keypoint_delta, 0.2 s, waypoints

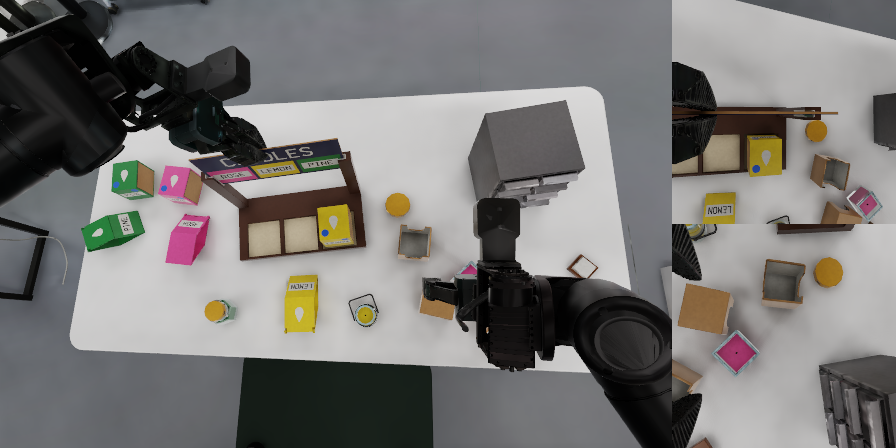R 116 693 69, 1 97 25, 100 0 -4, 95. L -219 602 281, 35 94 2, 8 0 -100, 3. Camera 861, -15 96 24, 99 15 0

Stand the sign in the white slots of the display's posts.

R500500500500500500500500500 L500502500503498474499499527
